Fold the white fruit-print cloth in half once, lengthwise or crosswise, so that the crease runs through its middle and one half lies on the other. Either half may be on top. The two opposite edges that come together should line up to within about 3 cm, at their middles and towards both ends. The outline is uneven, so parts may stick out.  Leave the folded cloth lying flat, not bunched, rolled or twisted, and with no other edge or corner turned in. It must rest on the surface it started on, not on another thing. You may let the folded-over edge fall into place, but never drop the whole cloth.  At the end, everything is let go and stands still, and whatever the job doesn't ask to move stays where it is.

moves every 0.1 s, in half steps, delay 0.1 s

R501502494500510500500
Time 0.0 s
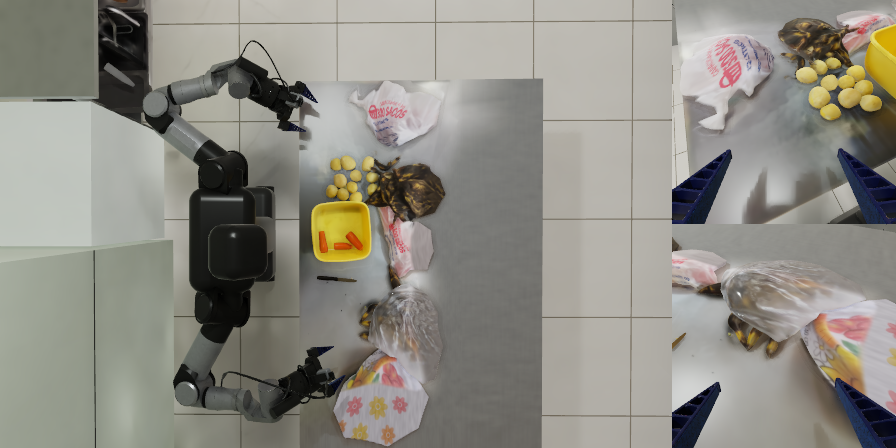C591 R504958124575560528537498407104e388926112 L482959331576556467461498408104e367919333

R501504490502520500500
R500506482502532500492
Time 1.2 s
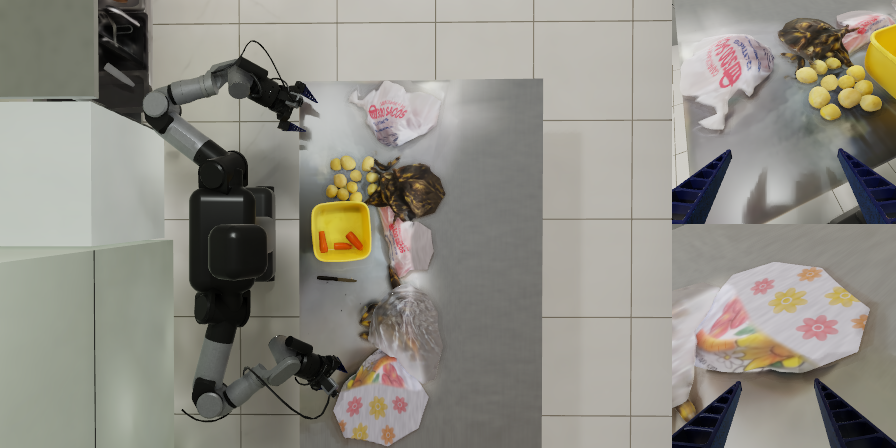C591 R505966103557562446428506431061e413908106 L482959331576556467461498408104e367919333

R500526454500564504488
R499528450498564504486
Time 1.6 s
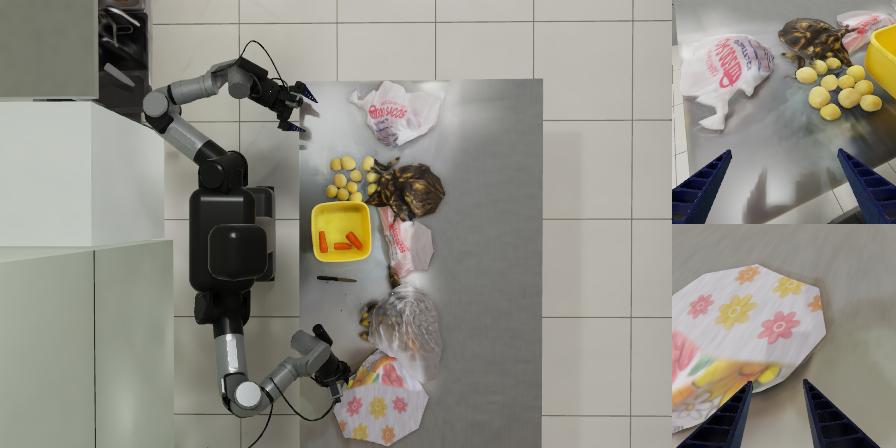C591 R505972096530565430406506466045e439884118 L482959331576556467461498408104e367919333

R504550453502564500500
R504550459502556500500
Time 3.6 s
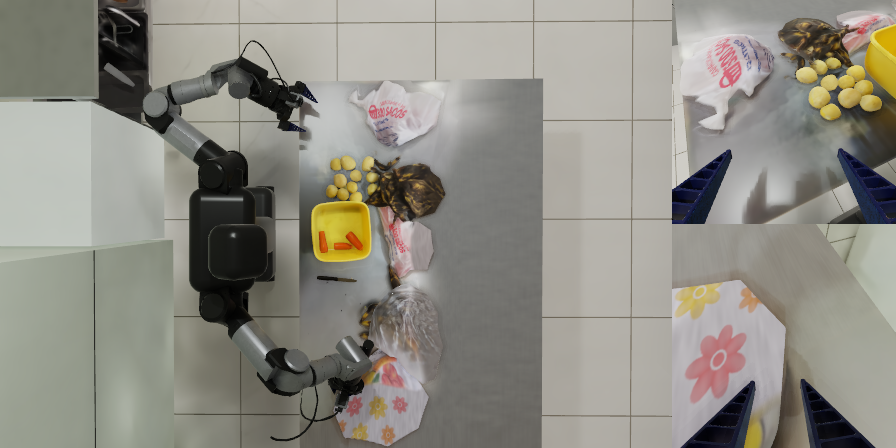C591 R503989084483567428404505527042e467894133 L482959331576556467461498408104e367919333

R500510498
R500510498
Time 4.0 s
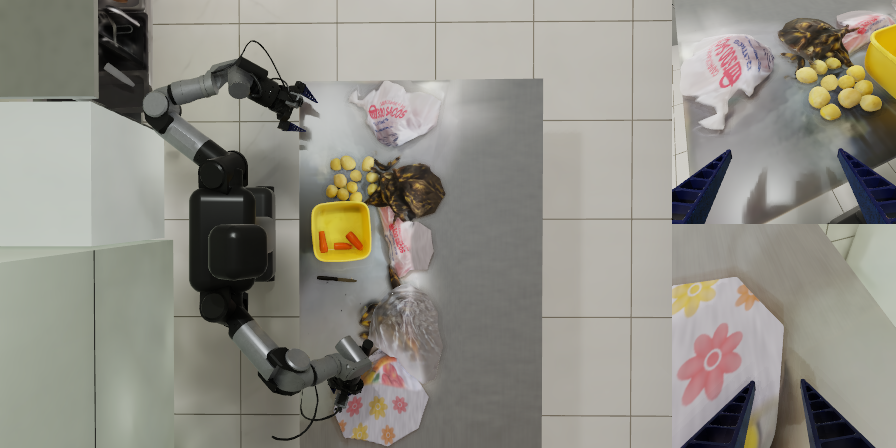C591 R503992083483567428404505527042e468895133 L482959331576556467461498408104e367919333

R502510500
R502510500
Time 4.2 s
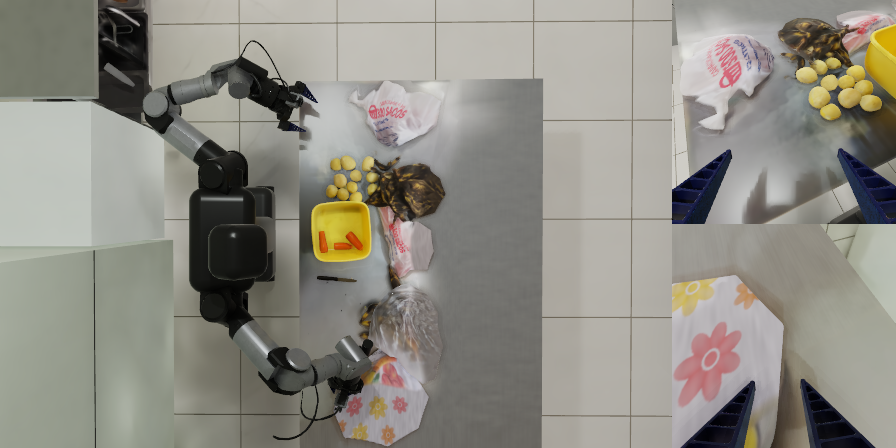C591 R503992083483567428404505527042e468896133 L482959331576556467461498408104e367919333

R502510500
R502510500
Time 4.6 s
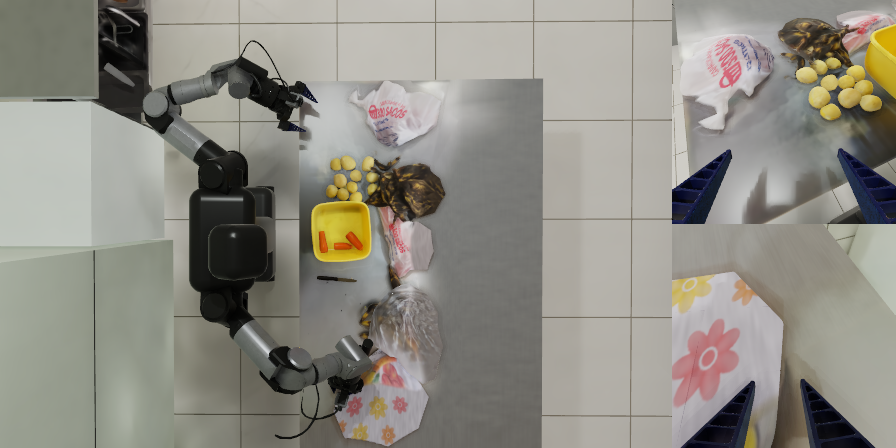C591 R503994083483567428404505527042e469897133 L482959331576556467461498408104e367919333

hold
hold
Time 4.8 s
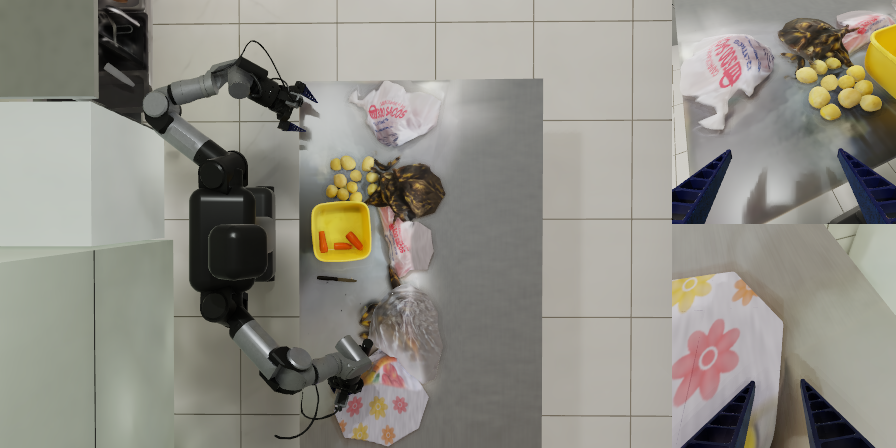C591 R503993083483567428404505527042e469896133 L482959331576556467461498408104e367919333

R500500498500500500460
R500500498500500500460
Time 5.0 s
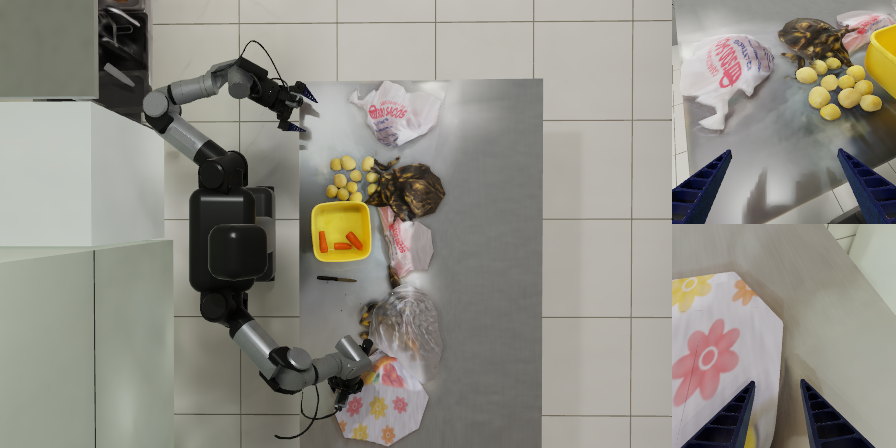C591 R503993083483567428404505527029e469896133 L482959331576556467461498408104e367919333

R500502500500500500472
R500502500500500500491
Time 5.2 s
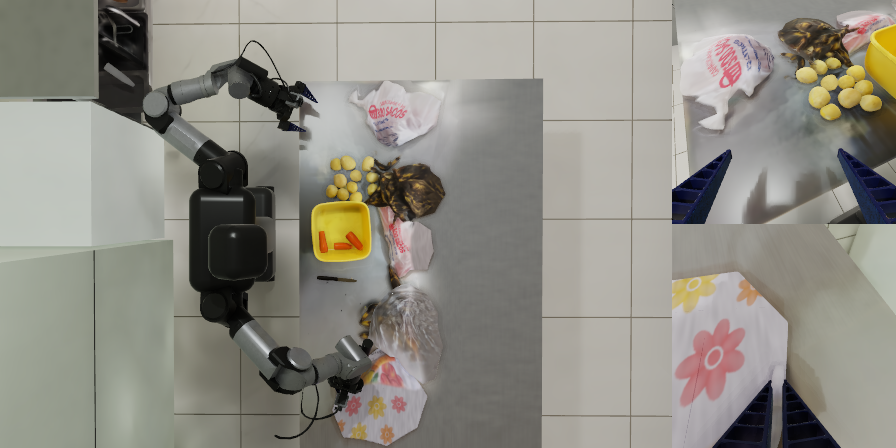C591 R503994083483567428404505527010e469896133 L482959331576556467461498408104e367919333

R500500500500500500491
R500500500500500500491
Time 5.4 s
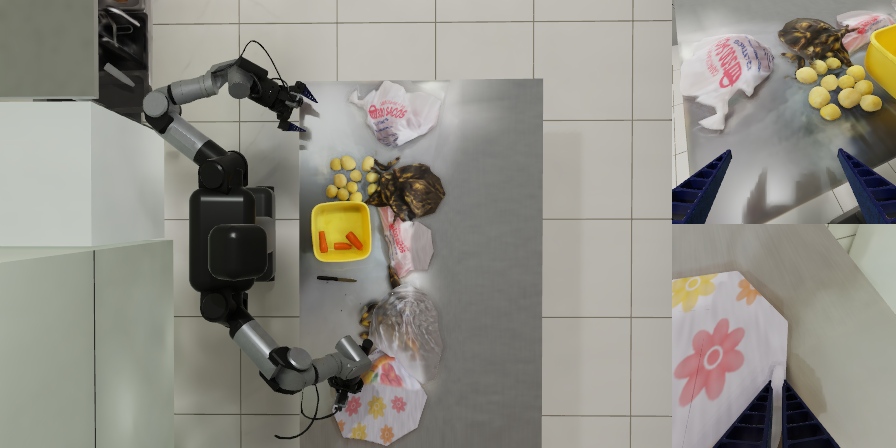C591 R503994083483567428404505527010e468896133 L482959331576556467461498408104e367919333

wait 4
R495490494500498500491
R489480489500494502491
R482468480500490502491
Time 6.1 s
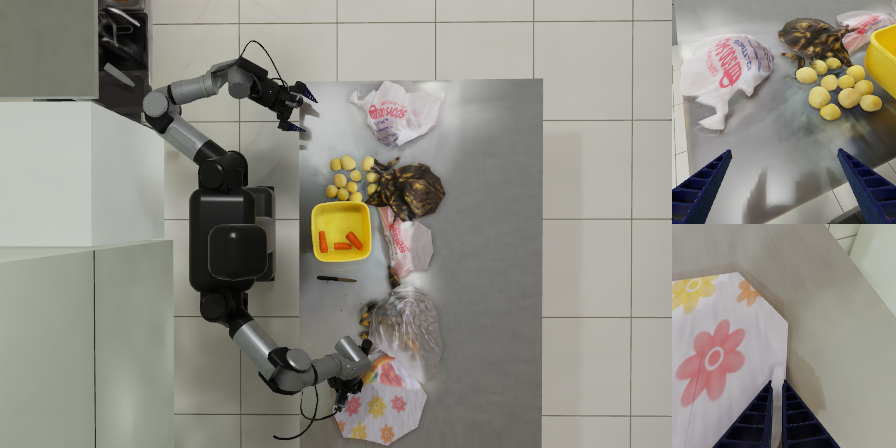C591 R503993082484567428404505526010e467895132 L482959331576556467461498408104e367919333

R475462474500486502491
R473450468500482504491
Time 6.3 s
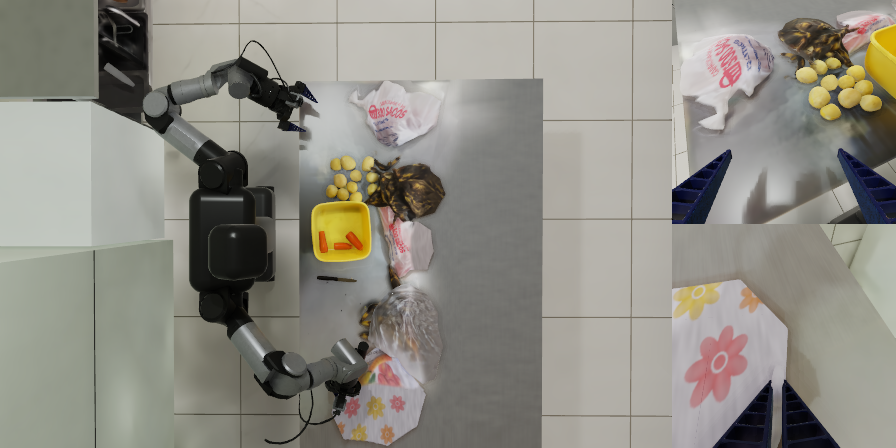C591 R500988079488567427402504520010e462891129 L482959331576556467461498408104e367919333

R473444468501478506491
R479438470501476506491
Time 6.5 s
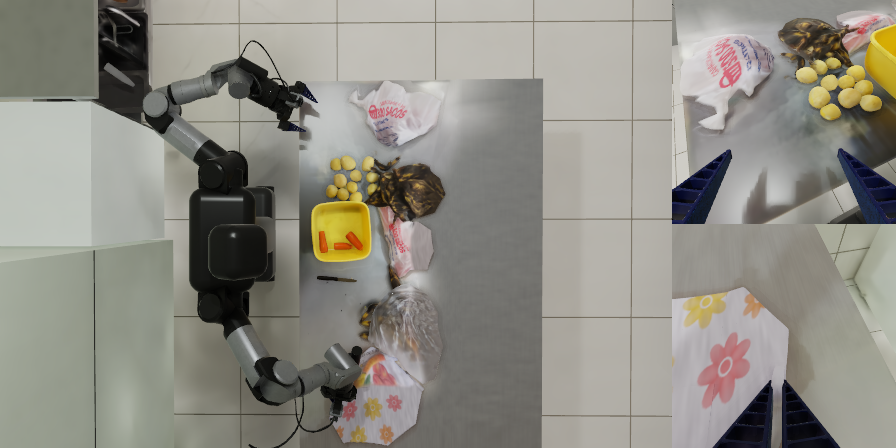C591 R498984076491567426401502514010e457889126 L482959331576556467461498408104e367919333

R483438471501474506491
R495434472501468508492
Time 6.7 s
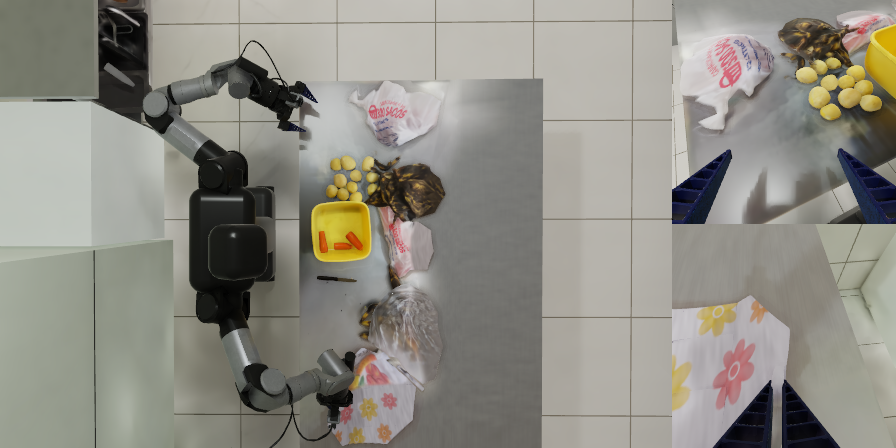C591 R496975072498566425400499502010e446886120 L482959331576556467461498408104e367919333

R502434476501466508492
R519434486501468506492
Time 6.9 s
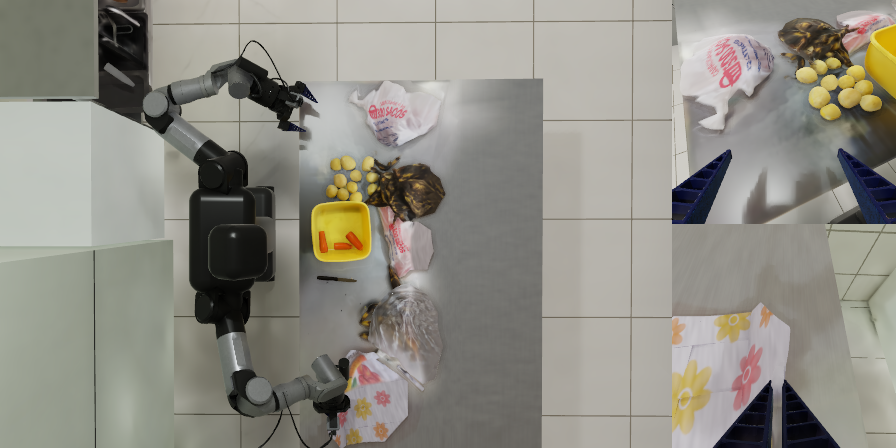C591 R496970070503566425400496492010e440886117 L482959331576556467461498408104e367919333

R529436493501470506492
R547440504494474505492
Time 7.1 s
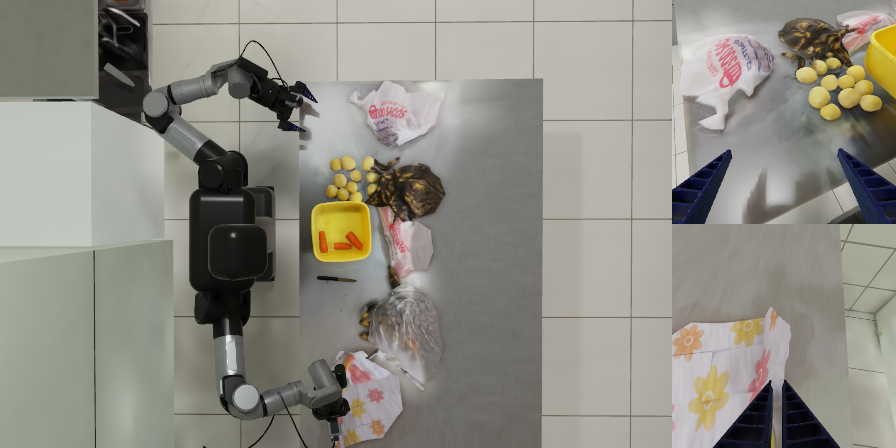C591 R499962068511567426403492478010e433888113 L482959331576556467461498408104e367919333

R555448511490482503492
R564458520486484503492
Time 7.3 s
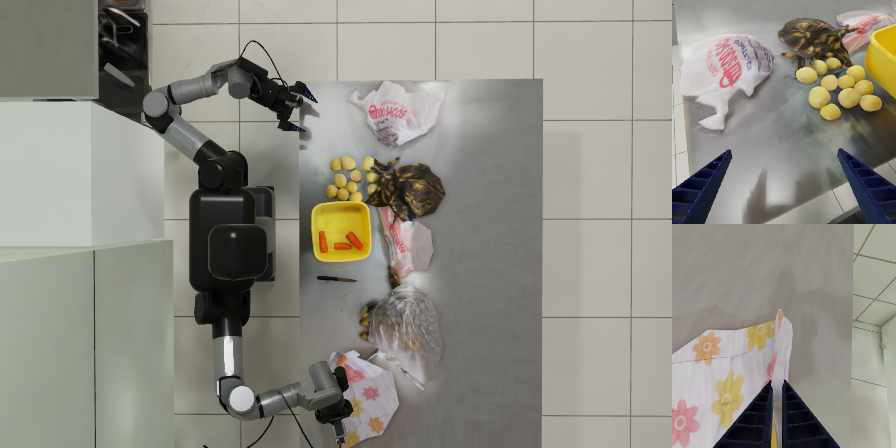C591 R502958069514565425404490473010e433887114 L482959331576556467461498408104e367919333

R564468520484488503492
R567478524480490502492
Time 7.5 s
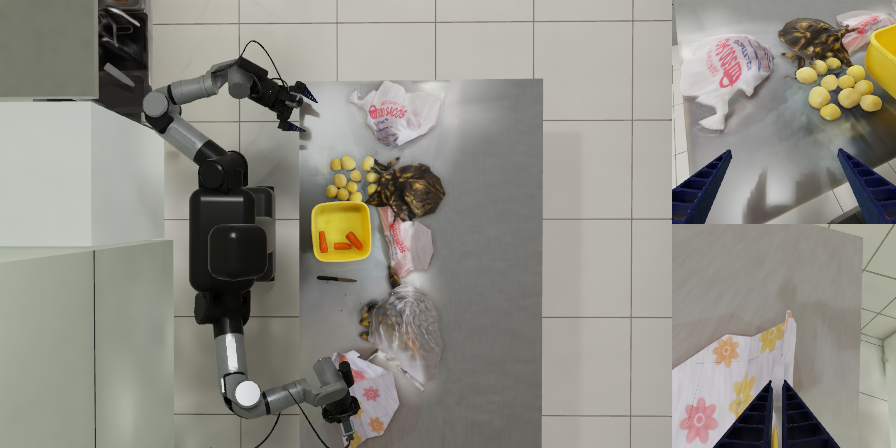C591 R511953072518560422406487468010e440882119 L482959331576556467461498408104e367919333

R569484524476490500492
R569496524482490504492
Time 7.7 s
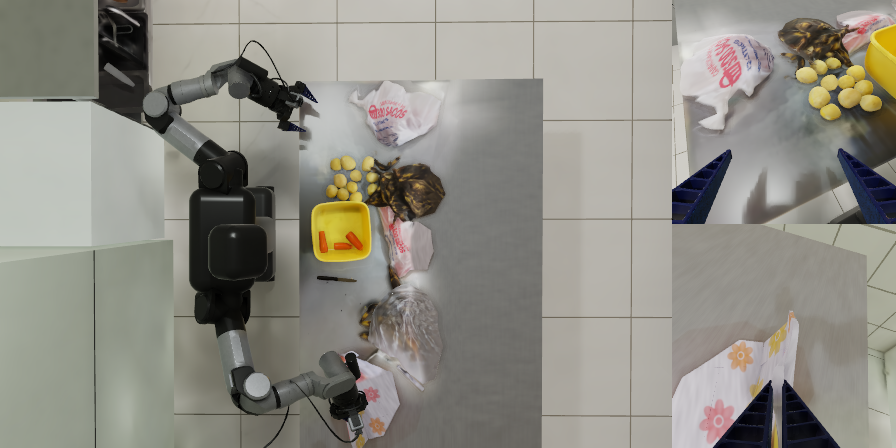C591 R518951074521553418407485466010e447880124 L482959331576556467461498408104e367919333

R569504524493492507492
R568512522499494508492
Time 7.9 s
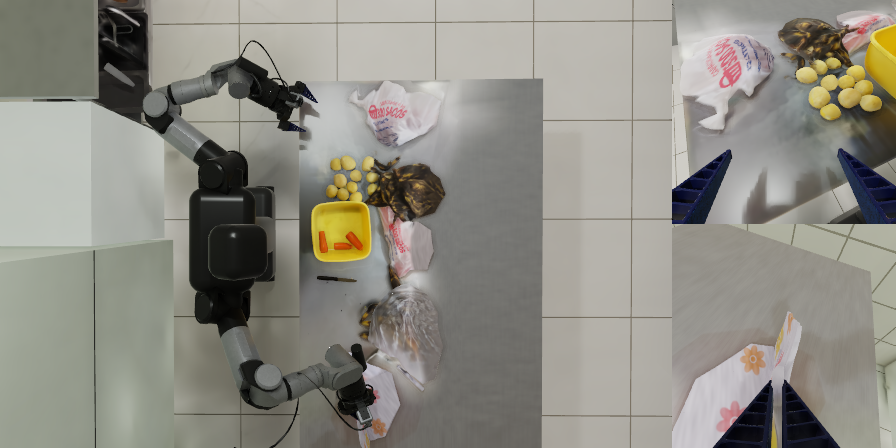C591 R525952077522551417409481464010e454880129 L482959331576556467461498408104e367919333

R568520520501494508492
R564530520501494508492
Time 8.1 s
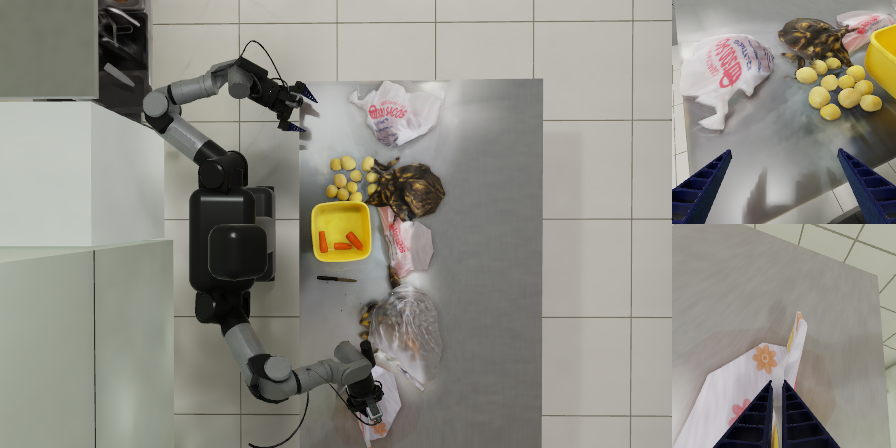C591 R532954079523552418410478461010e461882134 L482959331576556467461498408104e367919333

R560534520501496510492
R558540519501494512492
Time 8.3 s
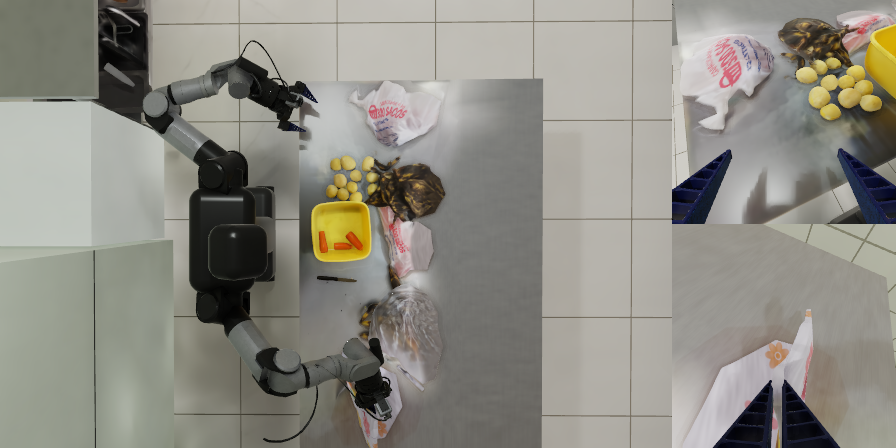C591 R536956081523553418412476460010e465885137 L482959331576556467461498408104e367919333

R560540516499492510492
R552540515499494508492
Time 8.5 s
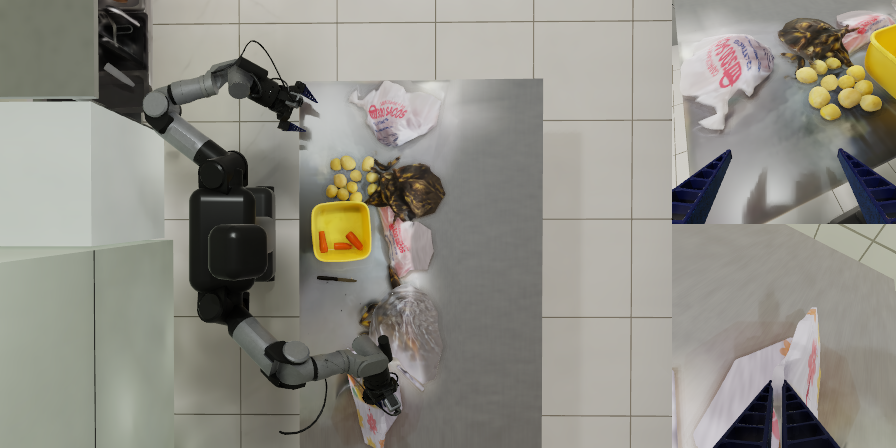C591 R543960083522554419414472457010e471889141 L482959331576556467461498408104e367919333

R548538516499494506492
R539532510498494504492
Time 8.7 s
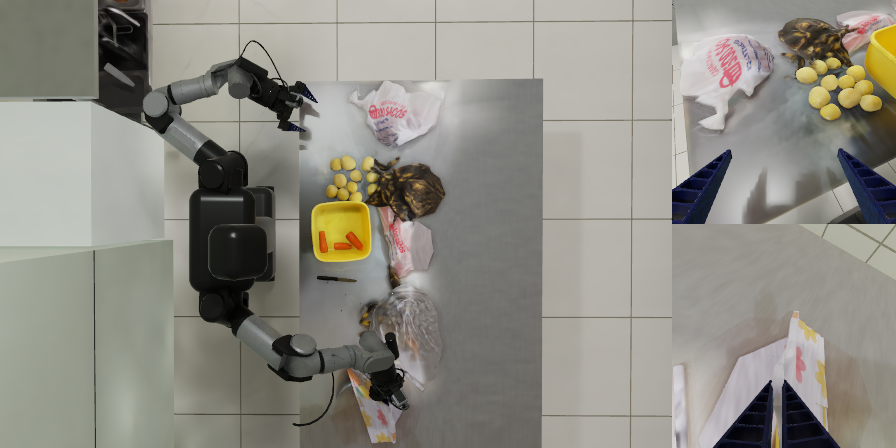C591 R548964084523555419416469455010e475895145 L482959331576556467461498408104e367919333

R531528509
R523522506498498500492
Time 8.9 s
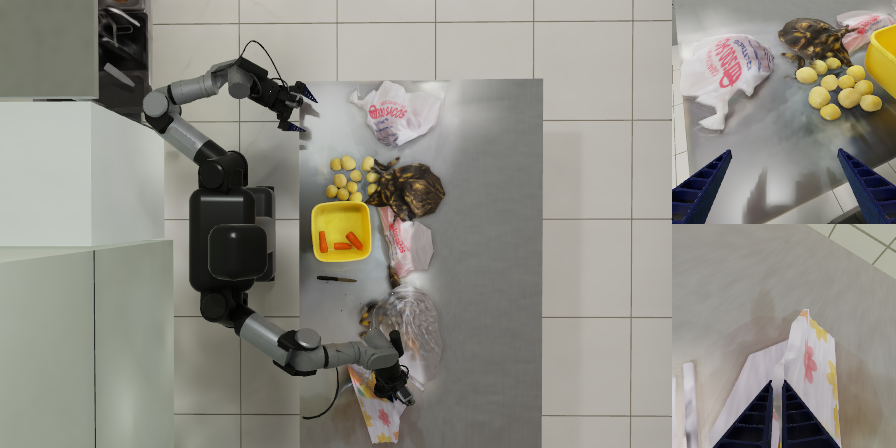C591 R552968086524554419417468454010e478901148 L482959331576556467461498408104e367919333

R519518506
R510508503
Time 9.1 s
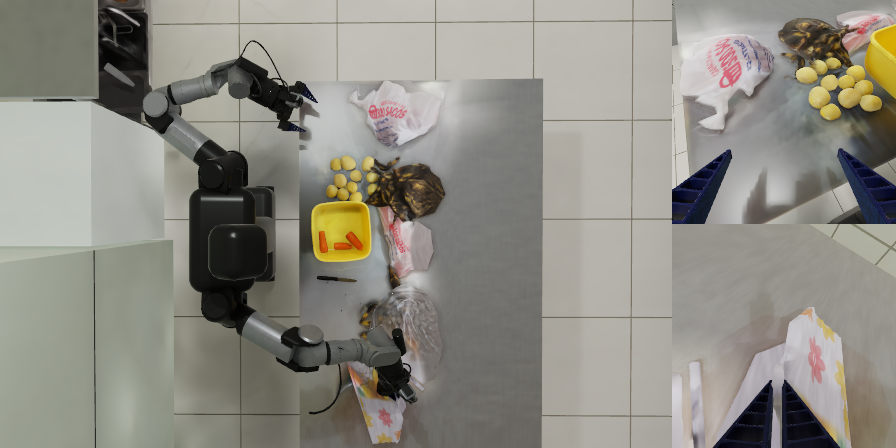C591 R554970086524554419418467454010e480904149 L482959331576556467461498408104e367919333

R504502502e497506492
Re495500490
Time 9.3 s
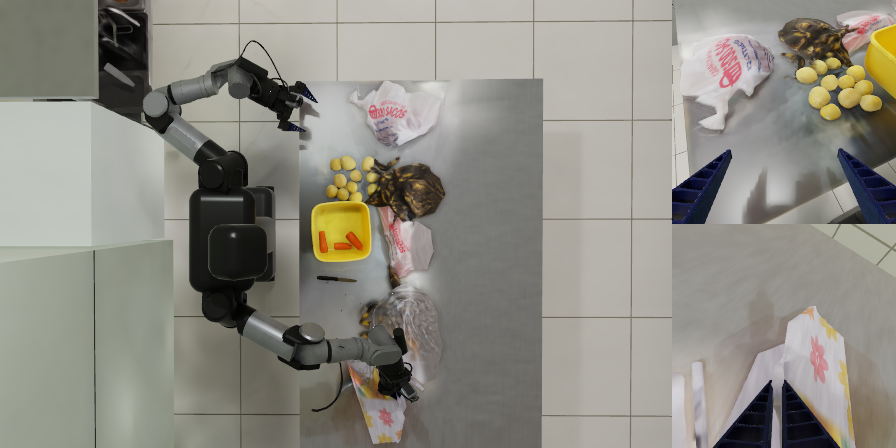C591 R555970087525553419418467453010e480905149 L482959331576556467461498408104e367919333

hold
hold
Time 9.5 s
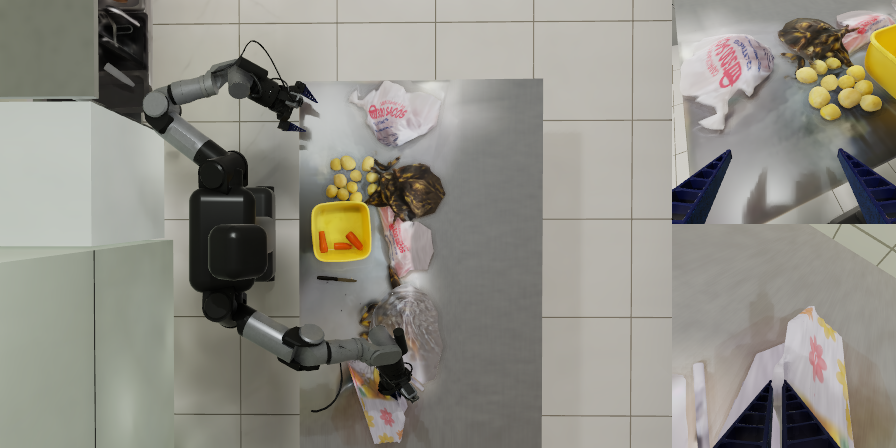C591 R555970086524554419418467454010e480905149 L482959331576556467461498408104e367919333

hold
hold
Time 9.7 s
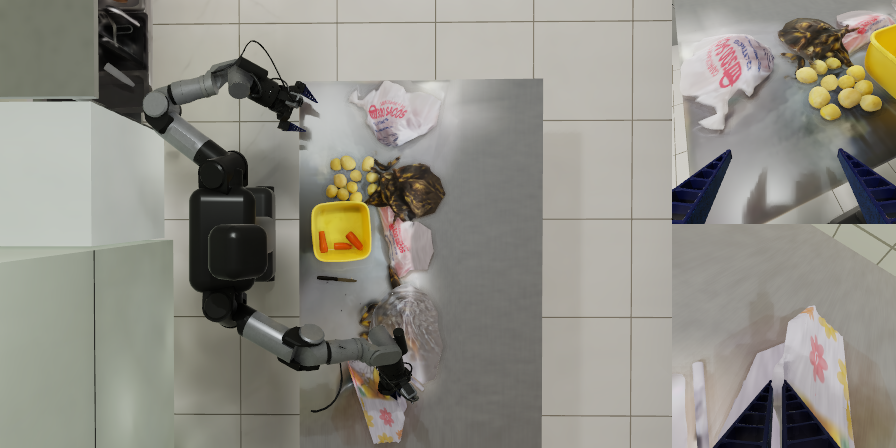C591 R555970086524554419418467454010e480905149 L482959331576556467461498408104e367919333

hold
R500500500500498500531
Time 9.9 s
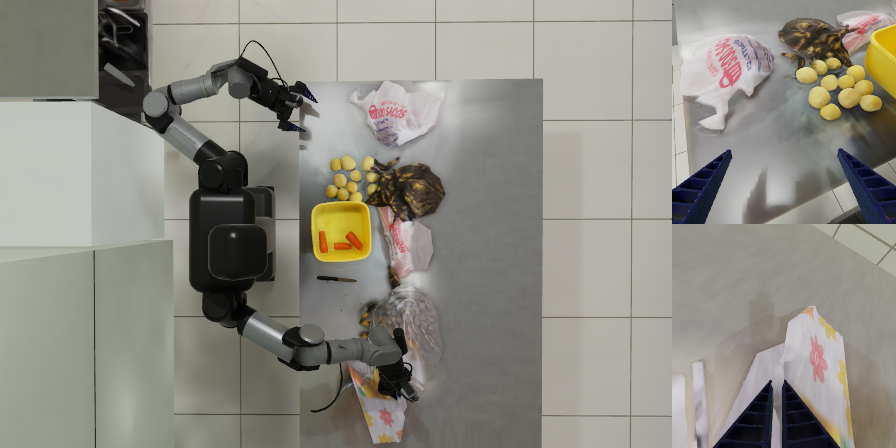C591 R555970086524554419418467454010e480905149 L482959331576556467461498408104e367919333

R500500500500498500531
R500500500500500500524
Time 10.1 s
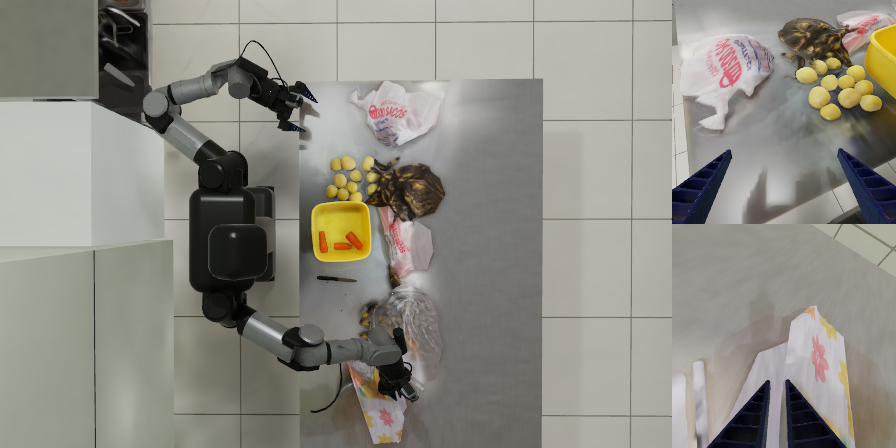C591 R555971087525554419418467453025e480905149 L482959331576556467461498408104e367919333

R500500500500500500505
hold
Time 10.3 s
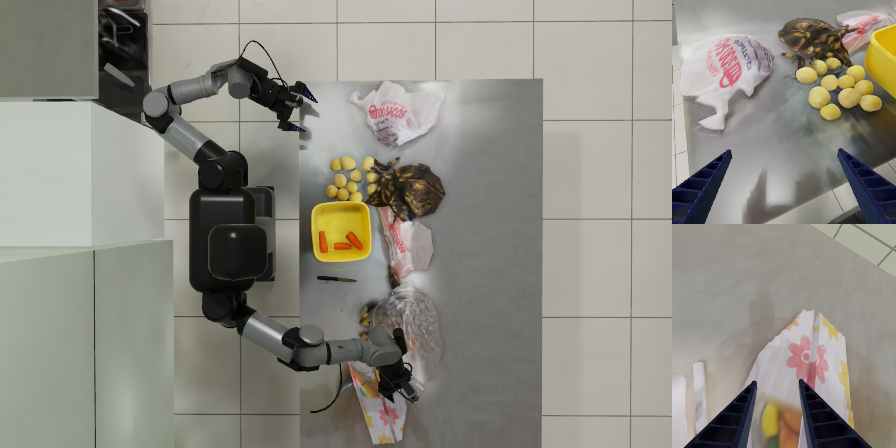C591 R555970086525554419418467453039e480905149 L482959331576556467461498408104e367919333

hold
hold
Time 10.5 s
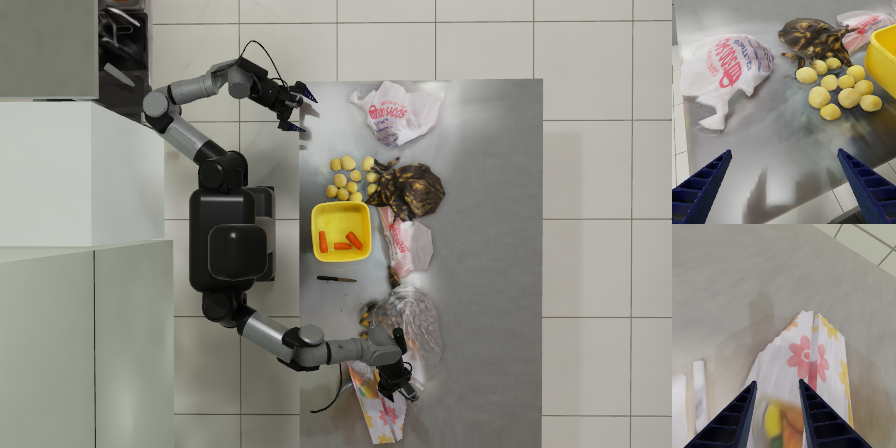C591 R554971087525554419418467453039e480905149 L482959331576556467461498408104e367919333

R499480508500500500513
R496460518500500500513
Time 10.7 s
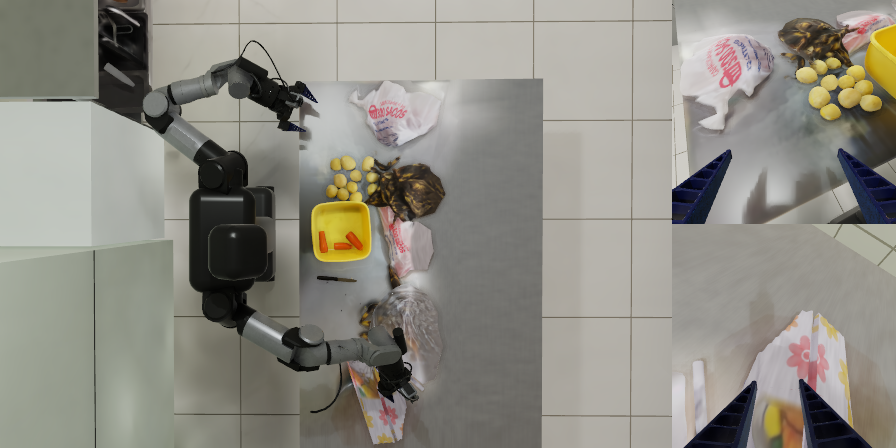C591 R554970087525554420418467453042e479904149 L482959331576556467461498408104e367919333

R490442539500500500518
R483436552500500500511
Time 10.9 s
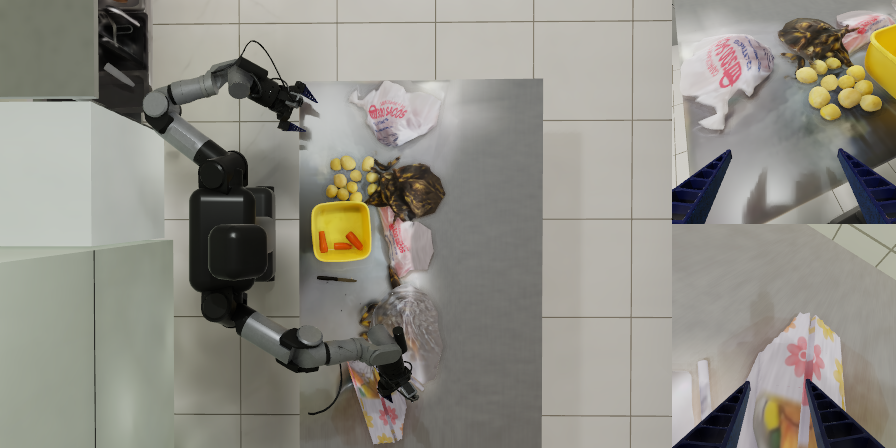C591 R553964090524554419418467453056e478899149 L482959331576556467461498408104e367919333

R484428564500498500507
R482424566
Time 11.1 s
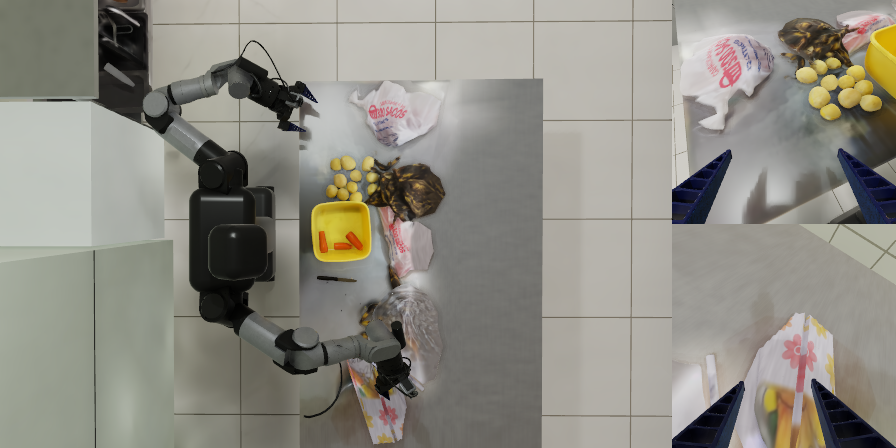C591 R552959095524554420418467453062e477894149 L482959331576556467461498408104e367919333

R484432560e482458502
R487442553e484470500
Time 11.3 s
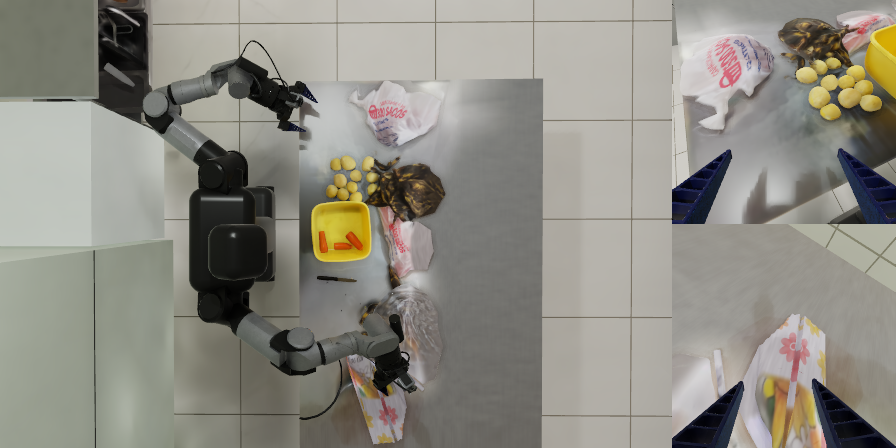C591 R550951101524554419418467453062e475888150 L482959331576556467461498408104e367919333

R493470531
R501490512
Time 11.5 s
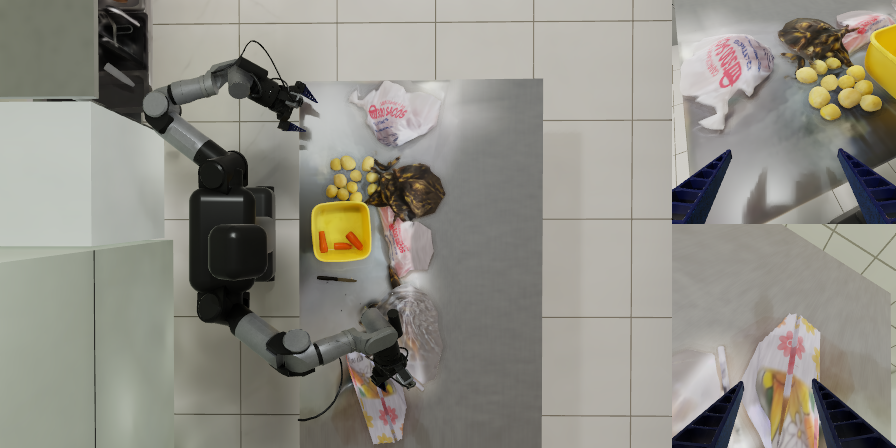C591 R549945107525554420418467453062e473886150 L482959331576556467461498408104e367919333

hold
hold
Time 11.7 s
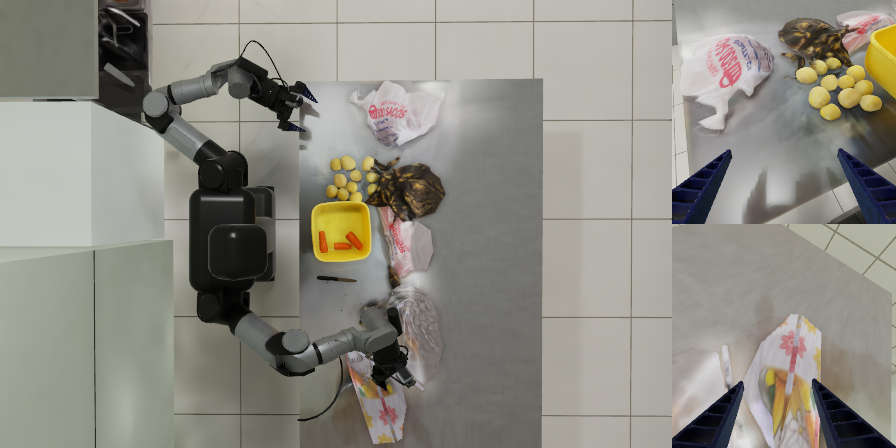C591 R549946107525554420418467453062e473885150 L482959331576556467461498408104e367919333

hold
hold
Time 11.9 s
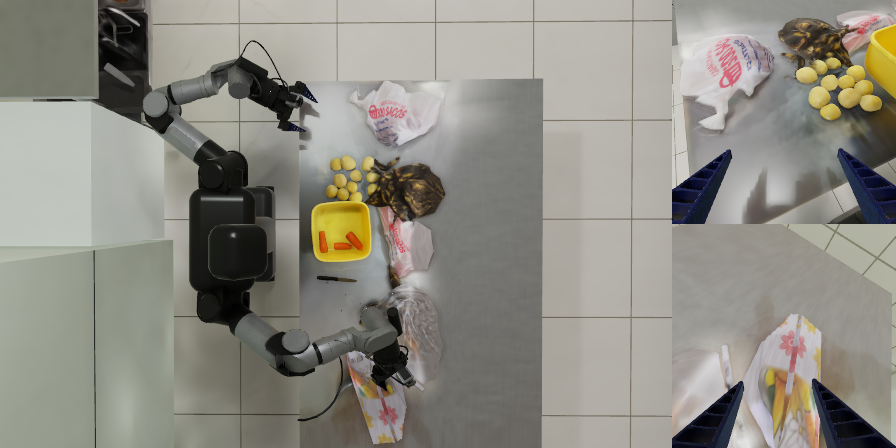C591 R549946107525554420418467453062e473885150 L482959331576556467461498408104e367919333

hold
hold
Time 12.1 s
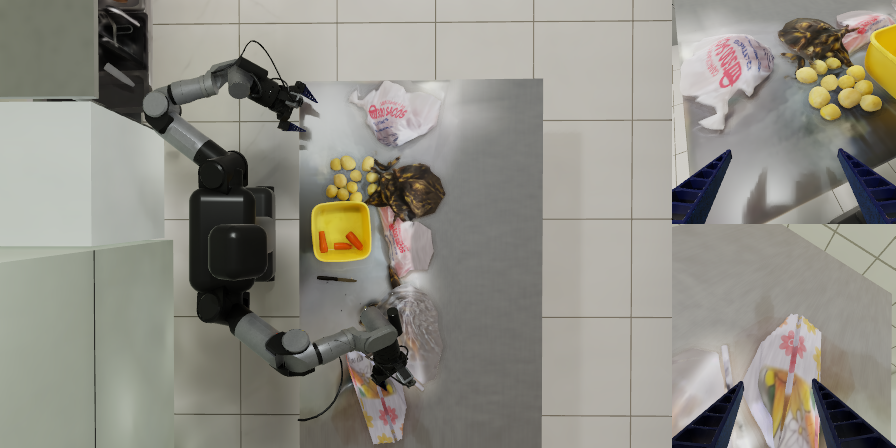C591 R549946107525554420418467453062e473885150 L482959331576556467461498408104e367919333

hold
hold
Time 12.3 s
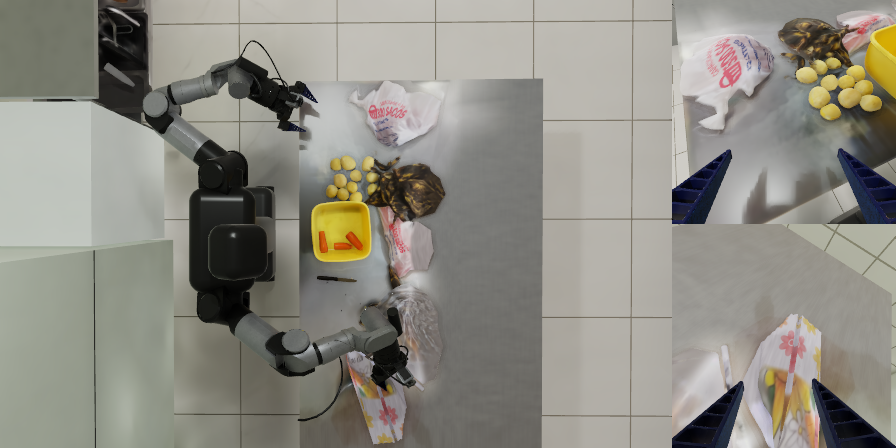C591 R549946107525554420418467453062e473885150 L482959331576556467461498408104e367919333

hold
hold
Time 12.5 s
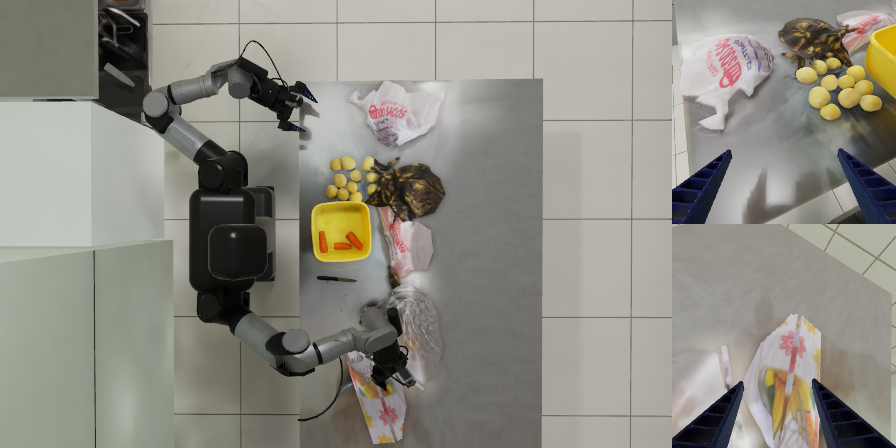C591 R549946107525554420418467453062e473885150 L482959331576556467461498408104e367919333

hold
hold
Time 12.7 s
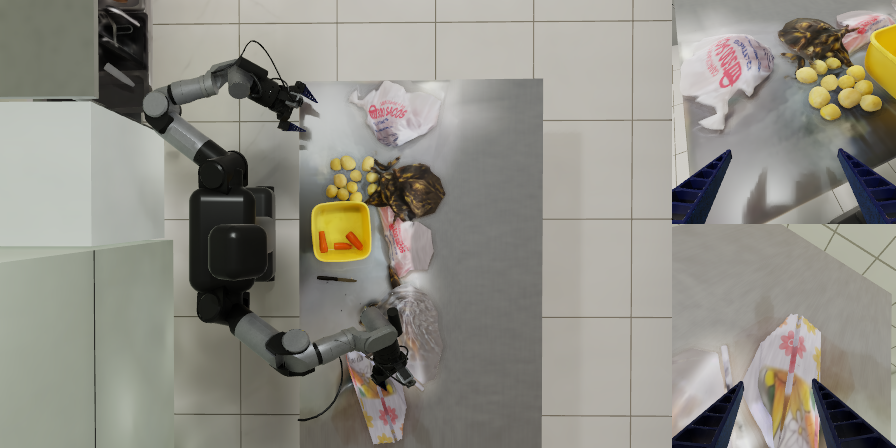C591 R549946107525554420418467453062e473885150 L482959331576556467461498408104e367919333

done
